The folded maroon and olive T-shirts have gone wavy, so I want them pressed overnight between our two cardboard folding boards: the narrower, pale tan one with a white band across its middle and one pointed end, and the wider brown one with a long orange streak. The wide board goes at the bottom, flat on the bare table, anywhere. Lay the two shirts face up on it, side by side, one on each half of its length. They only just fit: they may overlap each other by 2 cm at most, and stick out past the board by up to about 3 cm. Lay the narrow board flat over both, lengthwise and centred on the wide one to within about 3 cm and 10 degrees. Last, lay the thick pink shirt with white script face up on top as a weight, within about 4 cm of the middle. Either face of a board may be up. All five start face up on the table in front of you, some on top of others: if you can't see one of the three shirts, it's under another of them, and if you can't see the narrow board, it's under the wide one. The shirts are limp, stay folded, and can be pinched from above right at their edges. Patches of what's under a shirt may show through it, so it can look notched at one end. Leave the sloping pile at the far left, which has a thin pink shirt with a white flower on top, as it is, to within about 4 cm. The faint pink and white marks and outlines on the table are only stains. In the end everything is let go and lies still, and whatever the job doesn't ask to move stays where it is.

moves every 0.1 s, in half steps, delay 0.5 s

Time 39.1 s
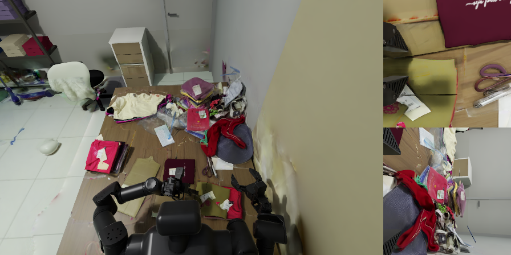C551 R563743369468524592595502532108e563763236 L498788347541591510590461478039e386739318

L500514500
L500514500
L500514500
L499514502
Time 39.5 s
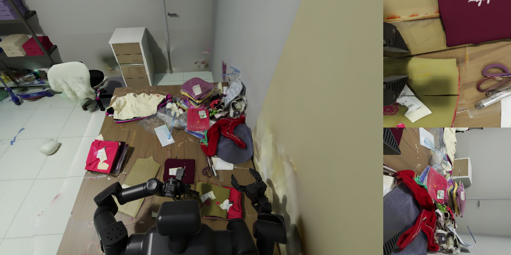C551 R563743369468524592595502532108e563763236 L499790347541590510590461478039e387740317

L499516502
L499514502
L500516500
L498518499
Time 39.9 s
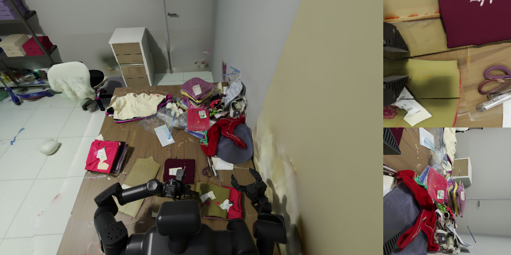C551 R563743369468524592595502532108e563763236 L499792347542590510590461478039e387741317

L500500500500500500500
L500500500
L498500499
hold
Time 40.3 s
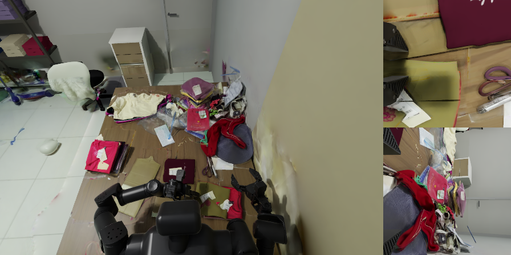C551 R563743369468524592595502532108e563763236 L499794347542590510589461478040e387742317

L498500499500500500460
L500500500500500500460
L497502501500500500469
L500500500500500500487
L500500500500500500491
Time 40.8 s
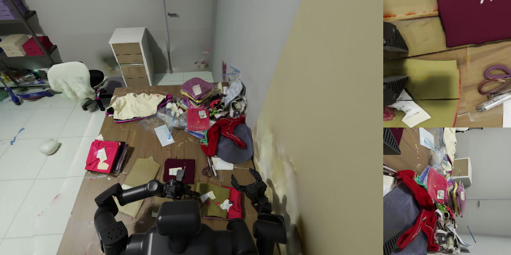C551 R563743369468524592595502532108e563763236 L499794347542590510589461478040e387742317

L500500500500500500491
L500500500500500500491
hold
hold
